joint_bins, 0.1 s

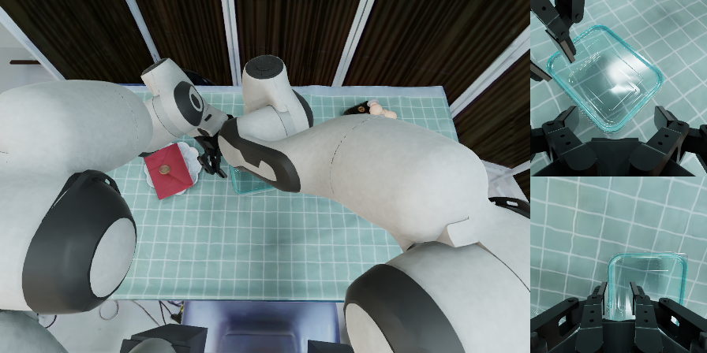R joints 15 30 13 -105 -9 134 60, 576 40 105, 0 0 -100, -95 -30 0, 25. L joints -5 28 2 -113 -36 120 94, 540 122 78, -25 -48 -84, -89 46 0, 85. Camera 199 3 830, 38 3 -92, 11 -99 1

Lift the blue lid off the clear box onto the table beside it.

128 130 128 129 128 128 128 76 128 129 128 129 128 129 128 255
